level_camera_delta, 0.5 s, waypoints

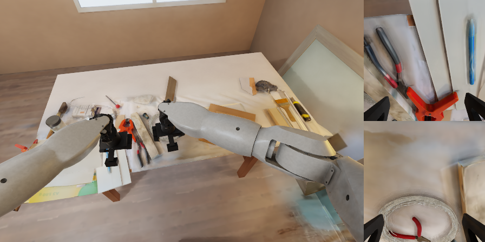R -60 712 444, -3 99 10, -98 0 -22, 89. L -270 699 380, -1 99 13, -99 0 -11, 81. Base. Head 0 53. Camera 815, 0 80 60, 100 0 0

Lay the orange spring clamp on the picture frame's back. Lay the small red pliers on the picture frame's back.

R500500500500500500500 L500500500500500500499 B524505500
